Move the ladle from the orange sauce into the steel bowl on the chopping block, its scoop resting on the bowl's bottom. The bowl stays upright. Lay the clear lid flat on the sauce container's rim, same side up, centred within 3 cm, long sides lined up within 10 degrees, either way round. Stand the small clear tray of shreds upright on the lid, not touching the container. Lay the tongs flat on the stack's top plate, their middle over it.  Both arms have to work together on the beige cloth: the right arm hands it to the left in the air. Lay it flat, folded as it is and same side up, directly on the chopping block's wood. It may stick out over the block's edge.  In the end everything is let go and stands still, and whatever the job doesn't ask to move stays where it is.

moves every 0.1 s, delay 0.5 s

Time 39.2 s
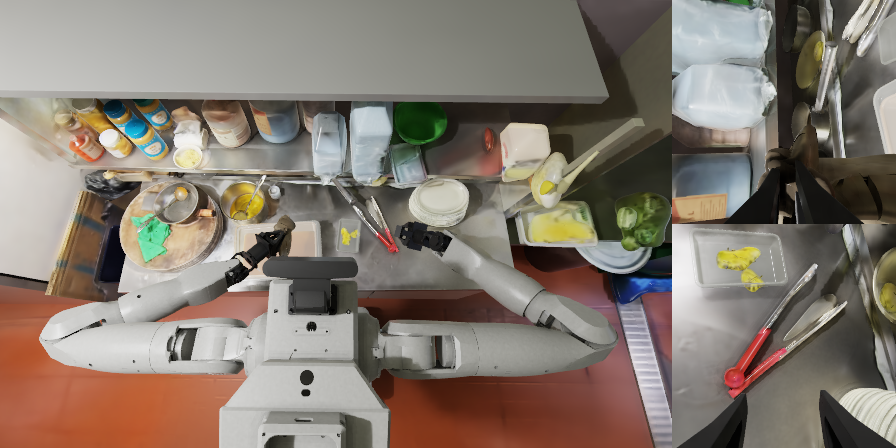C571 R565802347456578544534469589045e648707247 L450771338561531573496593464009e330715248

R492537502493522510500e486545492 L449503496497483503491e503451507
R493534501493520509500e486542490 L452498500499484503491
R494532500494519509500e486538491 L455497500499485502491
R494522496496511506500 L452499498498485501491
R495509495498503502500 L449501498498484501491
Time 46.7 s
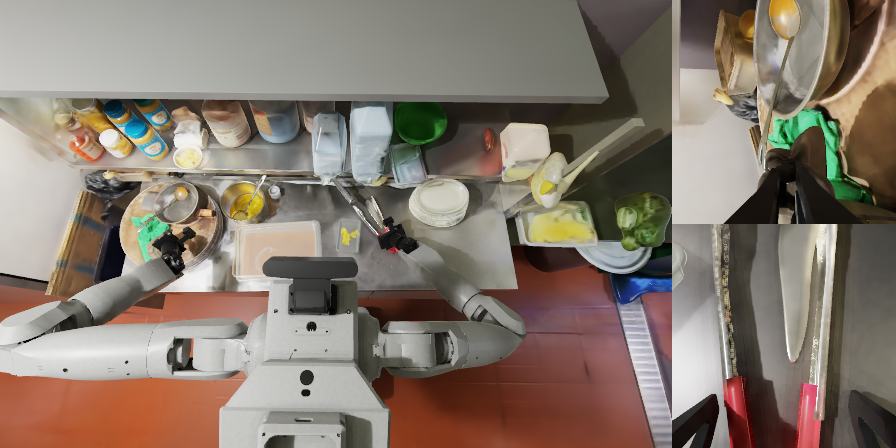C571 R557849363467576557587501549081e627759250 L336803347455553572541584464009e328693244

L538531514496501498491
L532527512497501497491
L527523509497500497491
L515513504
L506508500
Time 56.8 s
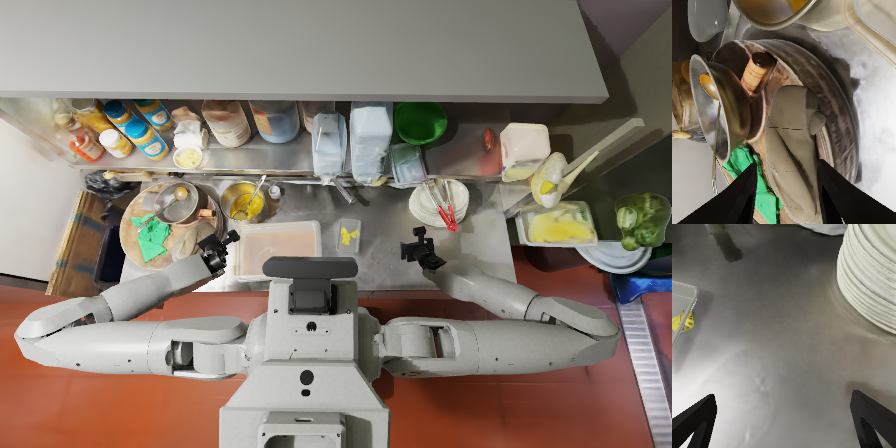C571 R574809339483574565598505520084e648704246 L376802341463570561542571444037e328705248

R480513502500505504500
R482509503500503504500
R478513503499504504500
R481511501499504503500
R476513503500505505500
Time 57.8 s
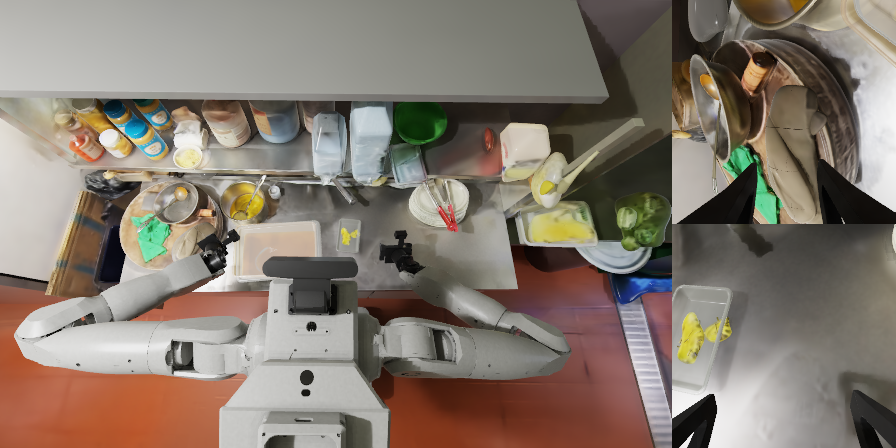C571 R555820340482572567598518508084e639739237 L376802341463570561542571444037e328705248

R445531504499510510500e444567487
R446531504499510510500e444561488
R458522503499507507500e458544492
R473512502500505505500e472527496
R487503502500502503500
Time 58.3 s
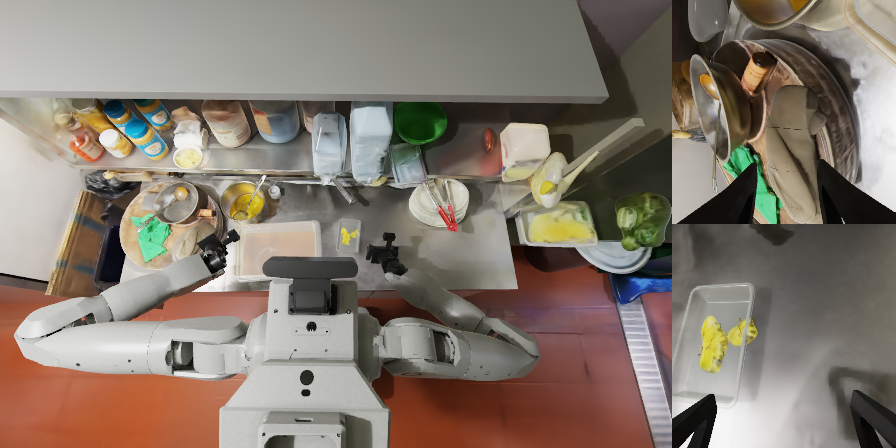C571 R542828341482571568597526499084e627758233 L376802341463570561542571444037e328705248

hold
R503498503
R501499502
hold
hold
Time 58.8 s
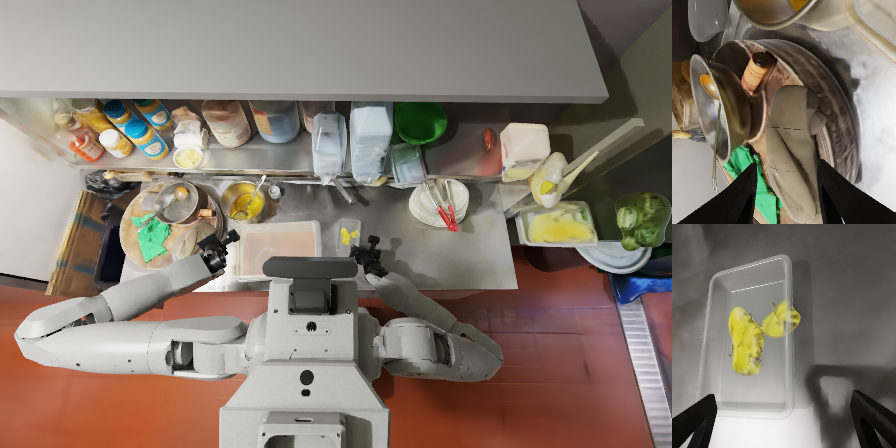C571 R527837341481570569594534490084e614774230 L376802341463570561542571444037e328705248

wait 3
R500503502500501500460
R500506505500501500460
R500512508500501500465
R499515510500501500485
R498516512
R497516512
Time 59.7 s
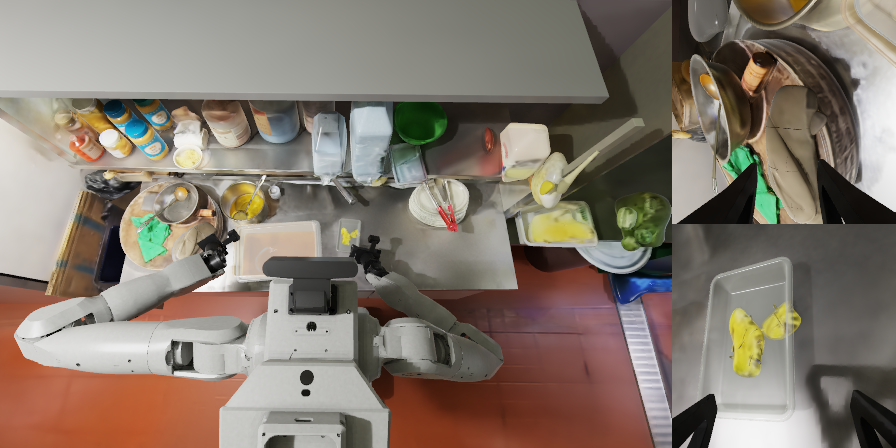C571 R528837342482570569594534490070e613774231 L376802341463570561542571444037e328705248

R497515511e485513501
R498515511e484512500
R496514509
R496514507
R496510505
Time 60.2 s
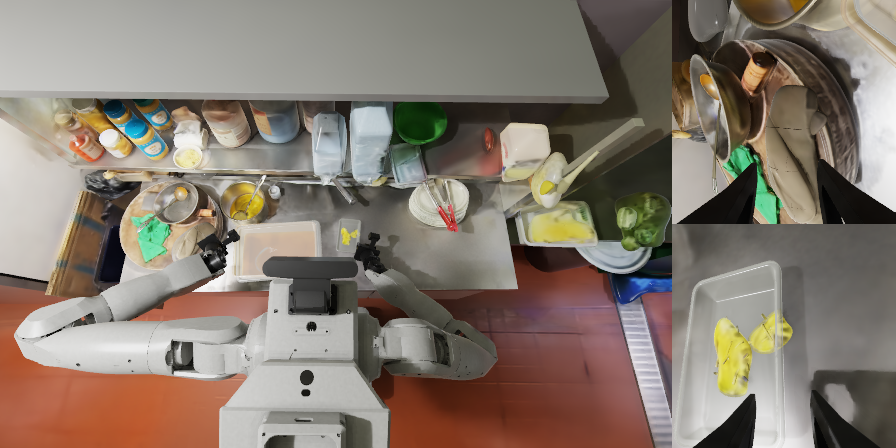C571 R529843347484570569593534488034e609777233 L376802341463570561542571444037e328705248

R498507506
R498504503
R498503500
R498501498
R498501498
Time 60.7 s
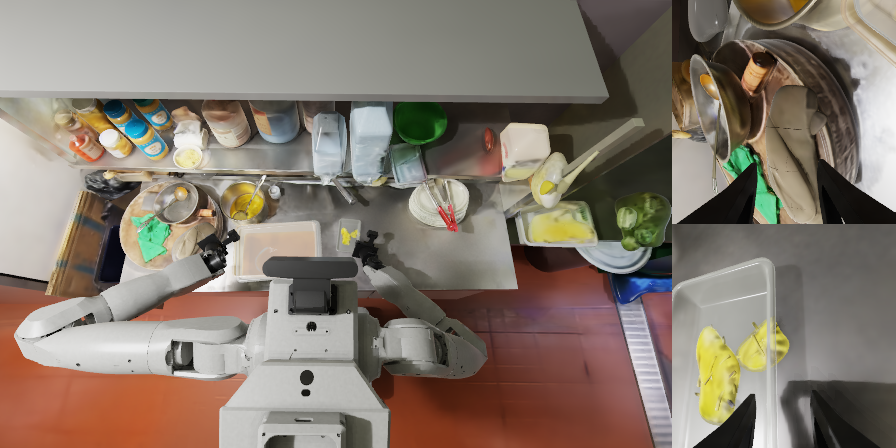C571 R529849352484570570593533488034e605781234 L376802341463570561542571444037e328705248

R498501499
hold
hold
hold
hold
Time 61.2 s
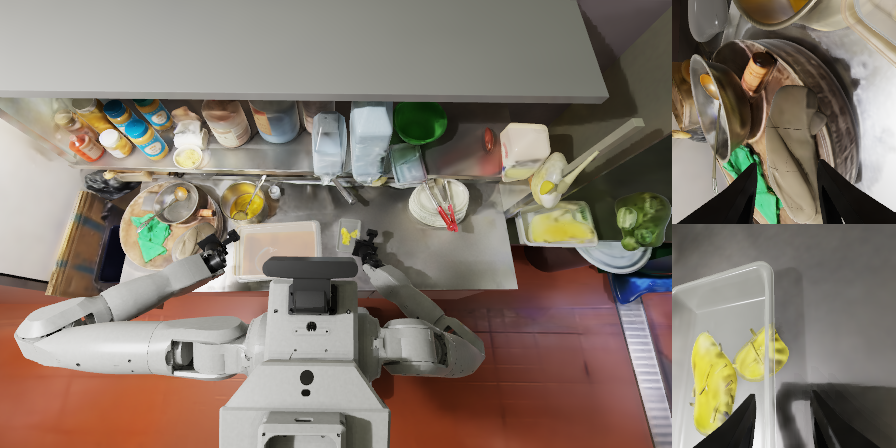C571 R528850353484570570593534488034e604782235 L376802341463570561542571444037e328705248

hold
R501500500500501500466
R501500500500501500466
R500500500500501500481
hold
hold
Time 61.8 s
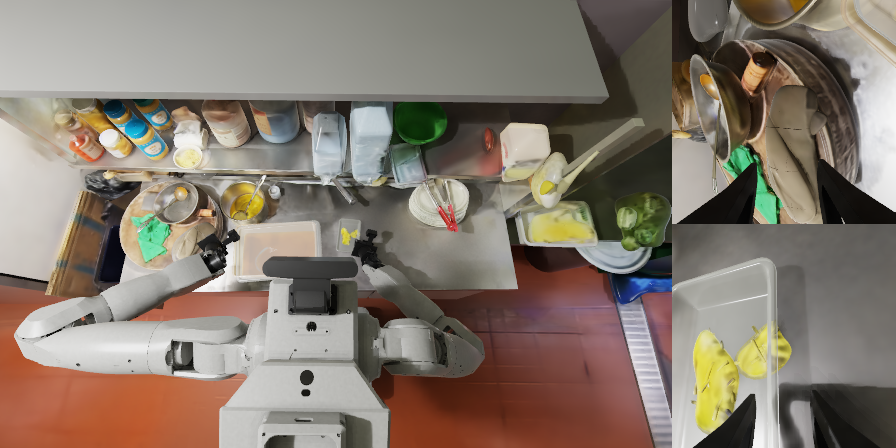C571 R528850353484570570593534488034e603782235 L376802341463570561542571444037e328705248

hold
hold
hold
hold
hold
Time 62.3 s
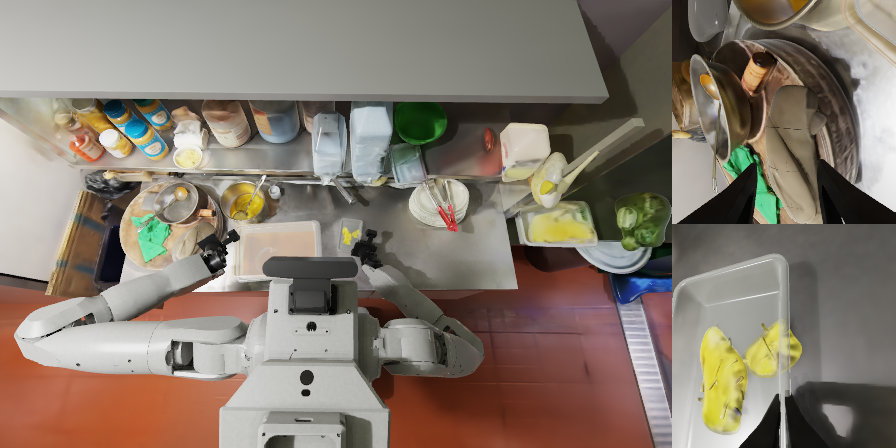C571 R527850353484570570593534488003e604782235 L376802341463570561542571444037e328705248

R501492499
R502484498500499500499
R502466496500496500499
R503454495500493500499
R502442495501490499499
R501436495501488499499e527477500
R492440494501486500499e520481503
R484448492501486500499
R462469486499484501499
R451480490500484501499
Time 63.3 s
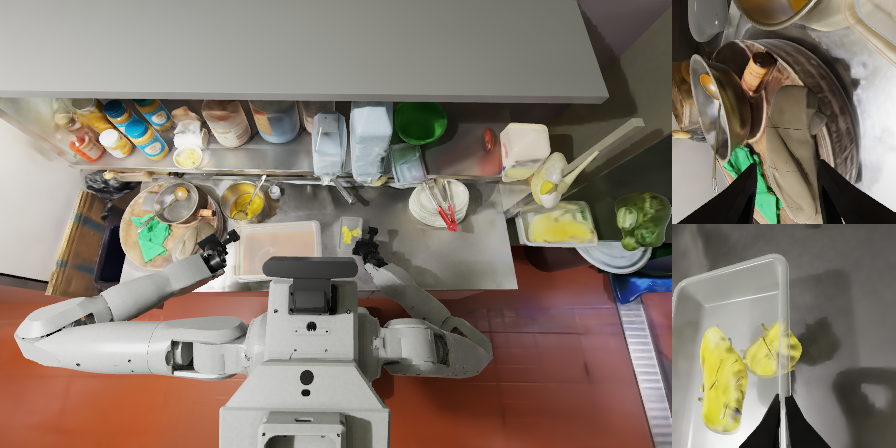C571 R527834351478570568594533496003e610777235 L376802341463570561542571444037e328705248

R439488494501484502499
R435492496501484501499e464531519
R433494496501484501499e460531522
R432496495501485502499
R434497495501485502499
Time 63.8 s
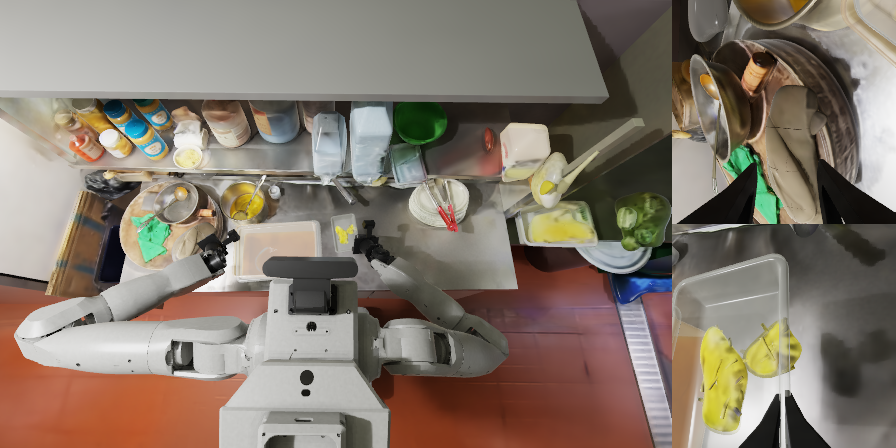C571 R516813346462571560593533519003e614773240 L376802341463570561542571444037e328705248

R440498498501487501499
R451501500501490501499
R457505500501492501499e481506529
R470510500501495500499e490501526
R482511504
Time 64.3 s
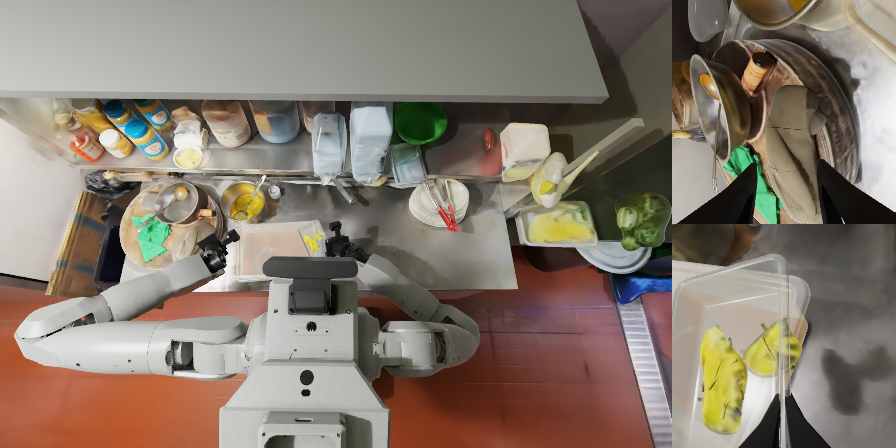C571 R484813341447571547583533544003e600785250 L376802341463570561542571444037e328705248

R492507507
R495507502
R497504499e504496508
Re505496509
R501498502
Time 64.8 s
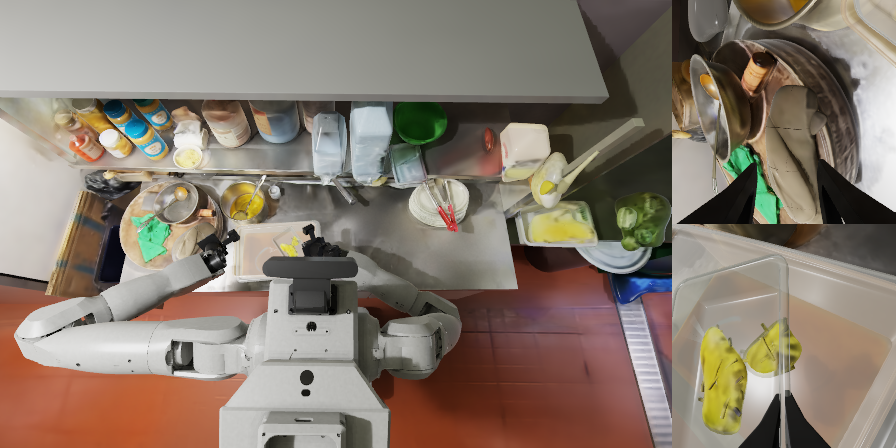C571 R465817340441570540577533555003e590789261 L376802341463570561542571444037e328705248

R503498504
R501499502
hold
hold
hold
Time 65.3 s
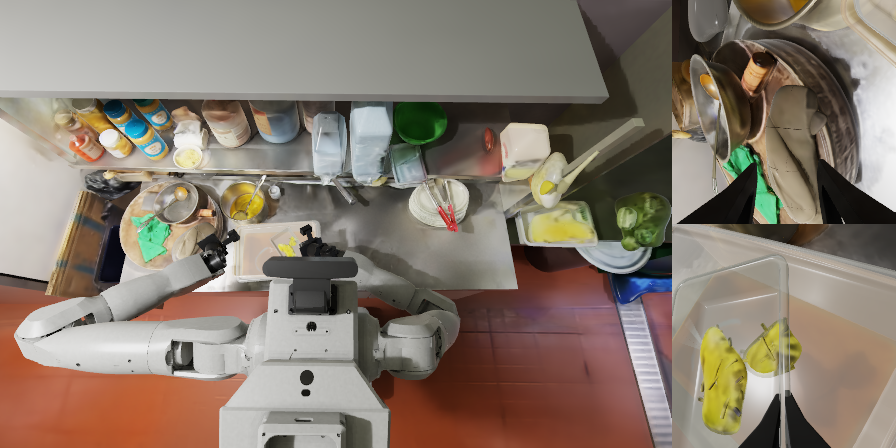C571 R463820339441570540577533555003e589789263 L376802341463570561542571444037e328705248

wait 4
R500500500500499500529
R500500500500499500529
R501500500500500500521
hold
hold
hold
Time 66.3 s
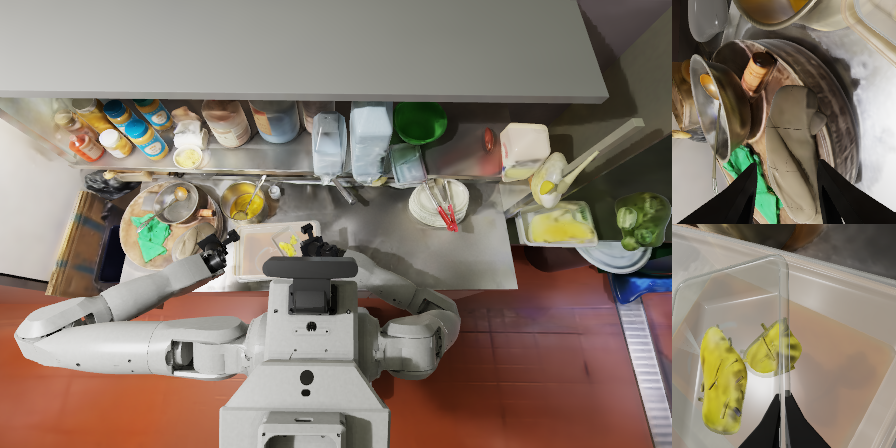C571 R464819341441570541577532555009e589789264 L376802341463570561542571444037e328705248

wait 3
R503494498
R507488495
R512479492
R518475491e521488501
R525468492e529482503
R532463494
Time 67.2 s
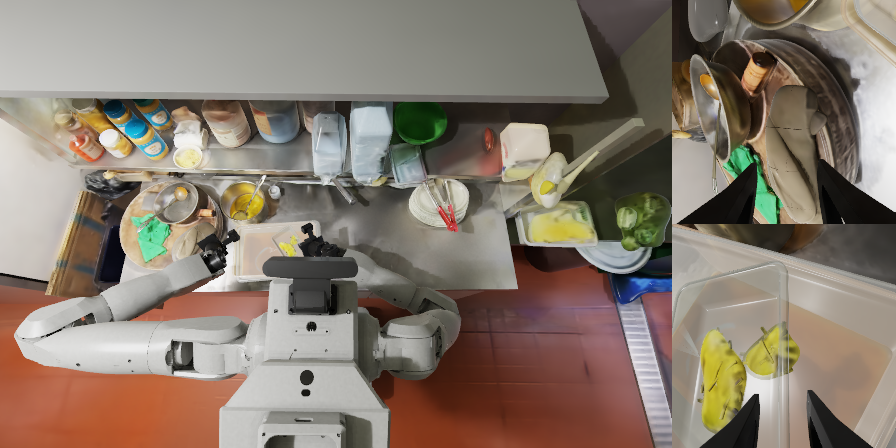C571 R464819341441570541577532555029e591788264 L376802341463570561542571444037e328705248

R532462500
R529468501
R515485499e518485505
R505497499e509491506
hold
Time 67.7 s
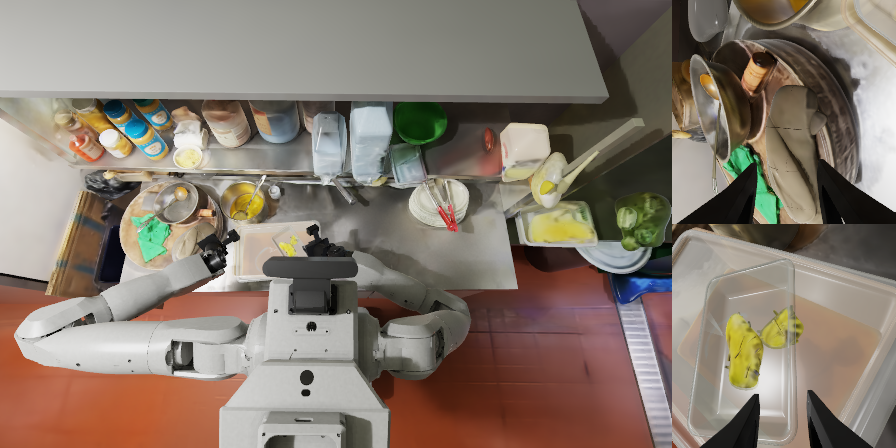C571 R473805335441570540577534555029e599783263 L376802341463570561542571444037e328705248

R501499502
R501499502
hold
hold
hold
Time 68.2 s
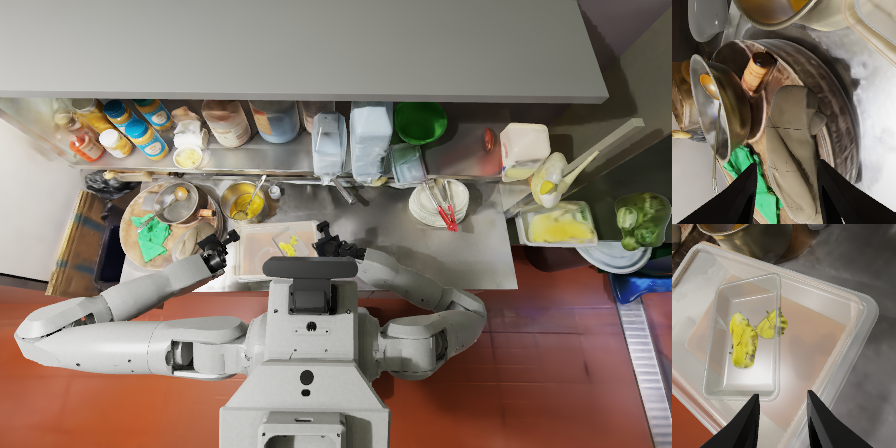C571 R480797335441570540576533555029e607777264 L376802341463570561542571444037e328705248

hold
hold
hold
hold
hold
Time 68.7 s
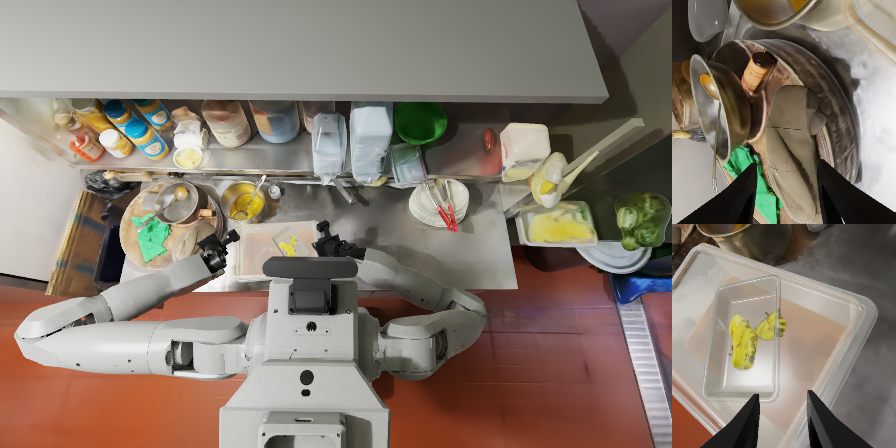C571 R480797335441570540577533555029e607777264 L376802341463570561542571444037e328705248

hold
hold
hold
hold
hold
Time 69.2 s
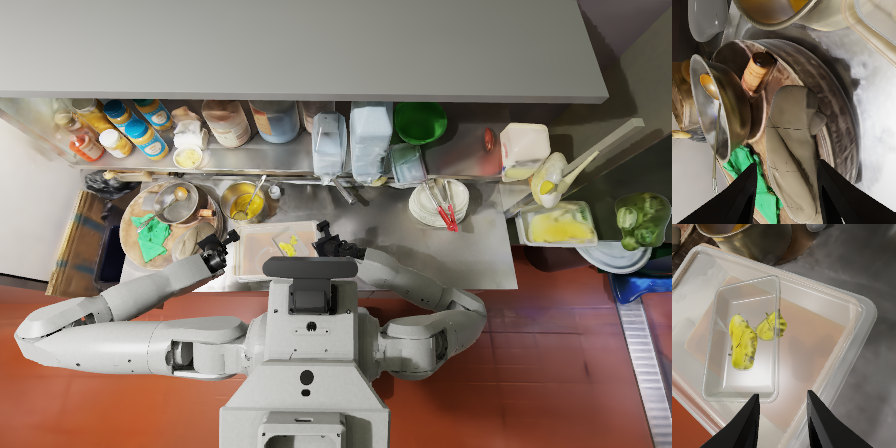C571 R480797335441570540577533555029e607777264 L376802341463570561542571444037e328705248

done
